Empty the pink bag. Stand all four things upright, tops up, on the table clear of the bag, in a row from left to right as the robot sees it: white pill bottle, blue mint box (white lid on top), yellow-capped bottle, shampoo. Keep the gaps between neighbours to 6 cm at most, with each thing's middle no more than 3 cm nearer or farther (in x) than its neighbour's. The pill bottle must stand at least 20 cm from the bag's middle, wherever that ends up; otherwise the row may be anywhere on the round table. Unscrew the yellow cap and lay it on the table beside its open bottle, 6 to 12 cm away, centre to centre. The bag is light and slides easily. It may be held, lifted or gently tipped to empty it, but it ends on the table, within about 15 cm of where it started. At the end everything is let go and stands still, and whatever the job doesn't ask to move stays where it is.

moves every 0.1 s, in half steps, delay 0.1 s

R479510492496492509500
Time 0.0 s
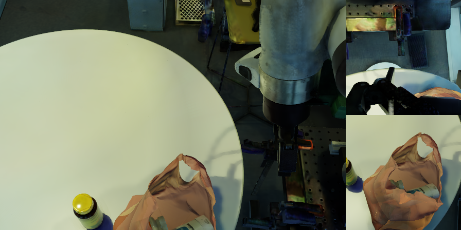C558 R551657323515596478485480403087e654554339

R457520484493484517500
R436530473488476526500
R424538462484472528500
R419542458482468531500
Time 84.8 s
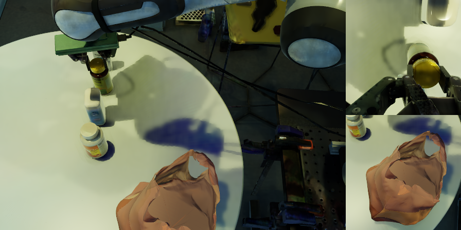C558 R452683404503600500401503488040e556589355

R488504499500502507490
R491504499499502504490
R494504498
R498504499
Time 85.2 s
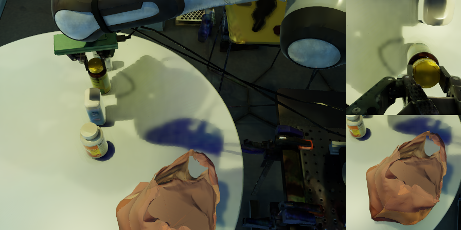C558 R450683404501600500401501489040e556589355

hold
hold
hold
hold
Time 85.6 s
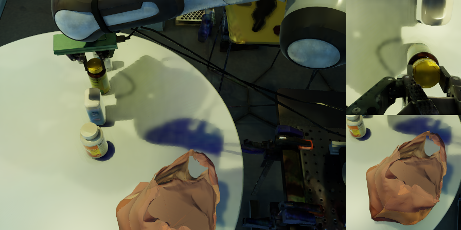C558 R450683404501600500401501489040e556589355

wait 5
R501504498
R501508498
R501508498500480500490
R501508498500458500490
R503508500500416500490
R503508500500384500490
R504508501500364500490
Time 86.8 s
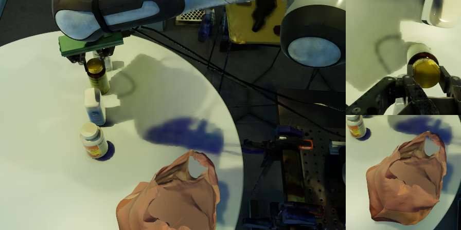C558 R450683404500600500408500460040e556589356

R506508499501356498490
R506508499501352498490
R507508500503350500490
R506508502501348498490
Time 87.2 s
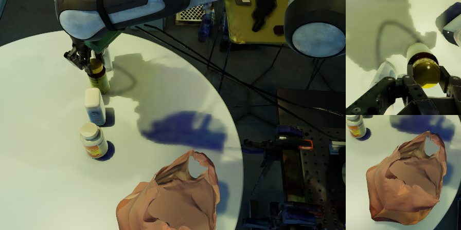C558 R449683403499600499458499409040e558588359

R506508502501348498490
R506506502501392498490
R508504503501436498490
R506498505504468498490
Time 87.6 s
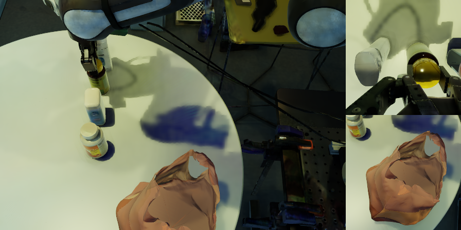C558 R449683403499600498515498401040e559588362

R508492506504482498490
R508482506504488498490
R508474506504492498490
R509462509504494498490
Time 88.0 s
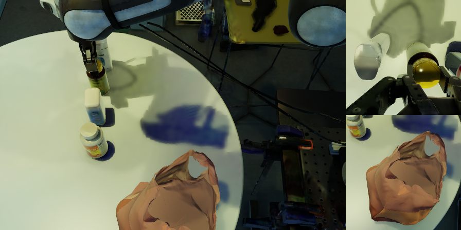C558 R449683402499600498520498402040e559588362

R510450510504494498490
R512436511504494498490
R513426509504494495490
R513438509504494495490
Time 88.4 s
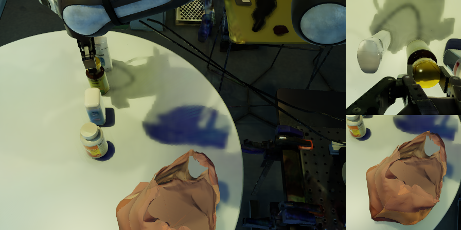C558 R449678402498600498520499402040e560586362

R512454511504494495490
R511472513504494495490
R509482514504494495490
R509484514504494495490
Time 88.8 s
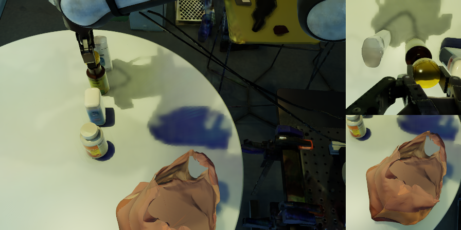C558 R449674402498600498520499402040e561585361

R509484514504494495490
R506484512504496495490
R503486510
R499492504
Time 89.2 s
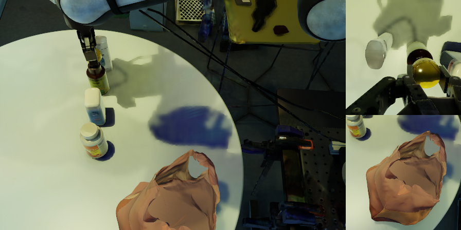C558 R450673403500600500522500403040e561585361

hold
R497504500
R497506500
R497506500
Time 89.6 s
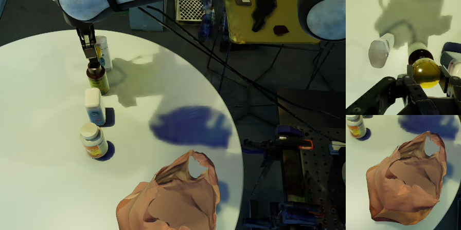C558 R451672403501600500523500403040e561585361

R497506500
R497504500
R497504500
hold
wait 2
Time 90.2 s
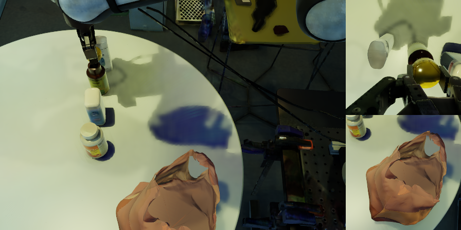C558 R450673404501600500522500403040e561584362

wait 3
R512500501
R524500501
R540498500
R554498497
R566496494
R575494493
R581494490
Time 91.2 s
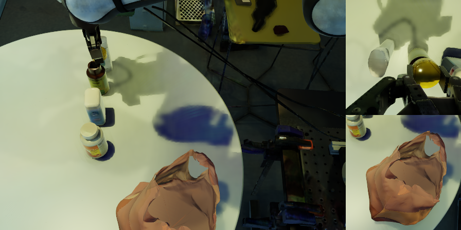C558 R455674404501600500522499402040e564581361

R587494489
R590512489
R591528490
R581554490
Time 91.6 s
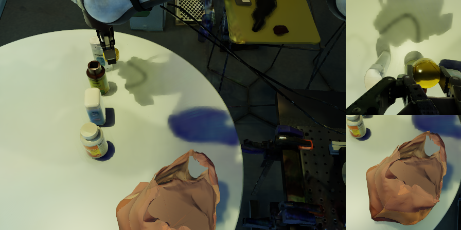C558 R463675404501600500522499402040e569575361

R573574492
R558570493
R544576495
R531574498
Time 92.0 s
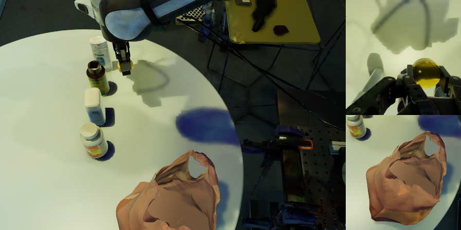C558 R470686403502600499522499403040e570573361

R522572501
R515568503
R512560504
R511550505
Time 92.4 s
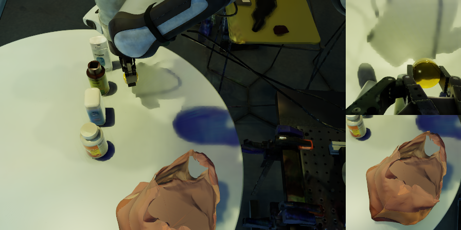C558 R472697402502600499522499403040e569575362

R510540507
R510528507
R508522506
R508518506
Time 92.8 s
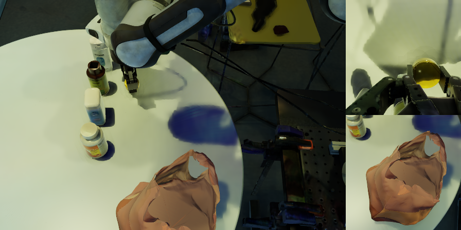C558 R472702402502600499522499403040e567578362

R508518506
R506520505
R505522506
R505516506
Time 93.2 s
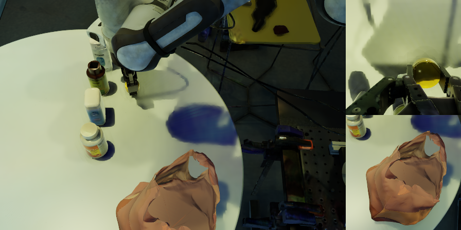C558 R472705402502600499523499403040e566579363

R505510506
R505504506
R505500506
R508500506
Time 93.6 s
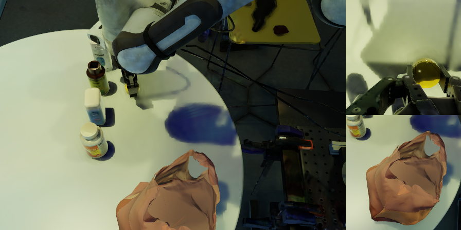C558 R471706402501600499523499403040e565580363

R509500504
R509500501
R507498498
R507498498
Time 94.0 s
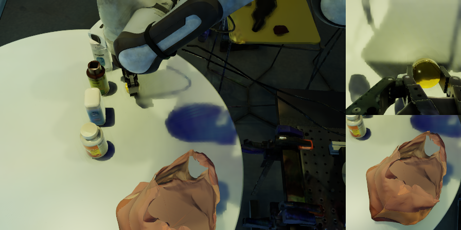C558 R472706403500600500523500403040e565580363

R507498498
R507498498
R507498498
R505498496
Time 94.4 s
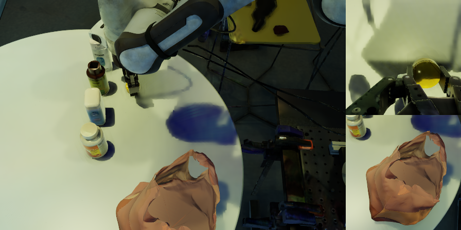C558 R472706403500600500523500403040e566579363

R502498497
R500498497
R498498496
R498498496
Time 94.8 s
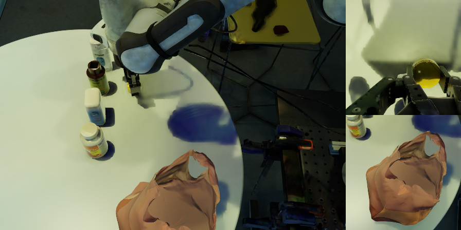C558 R473706403501600500523500403040e566579363

R498498496
R498498496
R498498496
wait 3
R500498503500500500520
